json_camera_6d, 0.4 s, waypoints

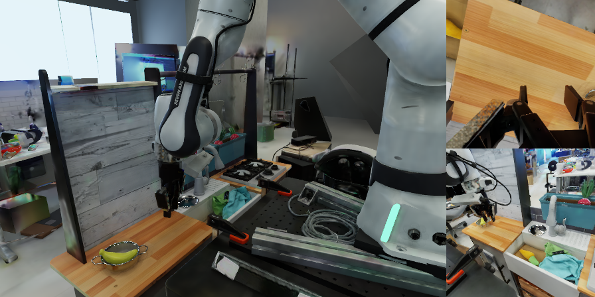R -155 184 794, -7 95 32, -25 29 -92, 43. Camera 509, 0 -96 -29
{"arm": {"position": [-0.155, 0.184, 0.794], "rotation": [0.966, 0.141, -0.216, -0.250, 0.294, -0.923], "gripper": 0.043}}

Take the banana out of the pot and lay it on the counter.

{"arm": {"position": [-0.257, 0.214, 0.692], "rotation": [0.997, 0.075, -0.002, -0.027, 0.339, -0.940], "gripper": 0.043}}
